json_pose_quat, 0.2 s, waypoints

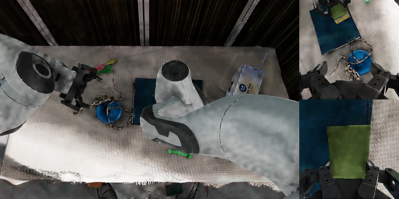R 468 -35 59, 0 1 -100, -100 -8 0, 58. L 465 212 192, 9 -48 -87, -91 31 -27, 85. Camera 201 4 851, 37 3 -93, 9 -100 1
{"right": {"position": [0.468, -0.035, 0.059], "rotation": [0.002, -0.734, 0.679, 0.005], "gripper": 0.058}, "left": {"position": [0.465, 0.212, 0.192], "rotation": [0.101, 0.540, -0.802, 0.234], "gripper": 0.085}}

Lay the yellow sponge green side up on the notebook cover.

{"right": {"position": [0.471, -0.035, 0.050], "rotation": [-0.001, -0.734, 0.679, 0.003], "gripper": 0.018}, "left": {"position": [0.464, 0.216, 0.192], "rotation": [0.085, 0.537, -0.810, 0.219]}}
